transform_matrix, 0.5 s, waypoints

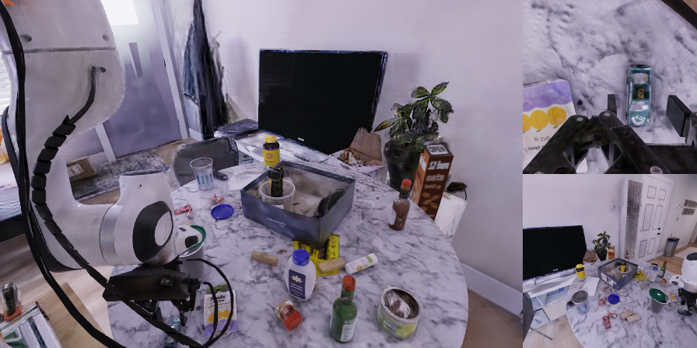R 246 -4 46, -18 -13 -98, -63 78 1, 52. Camera 130 -396 593, 66 57 -49, 62 -78 -6
matrix: -0.756 -0.630 -0.176 0.246 -0.616 0.777 -0.130 -0.004 0.219 0.010 -0.976 0.046; gripper: 0.052

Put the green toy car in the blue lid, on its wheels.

matrix: -0.756 -0.635 -0.158 0.244 -0.622 0.773 -0.128 -0.002 0.203 0.001 -0.979 0.016; gripper: 0.053
